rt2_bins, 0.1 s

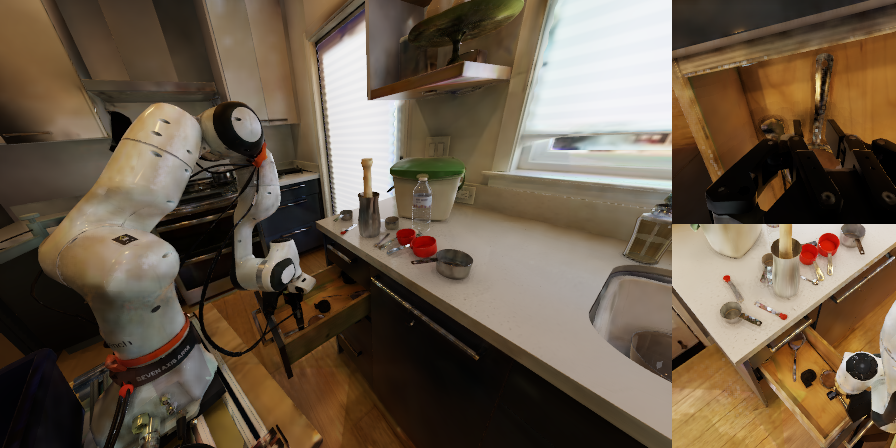R 333 37 -268, -7 -10 -99, 45 88 -12, 30. Camera 48 -487 379, 65 64 -40, 67 -73 -9

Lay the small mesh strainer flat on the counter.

0 128 128 126 129 128 129 169
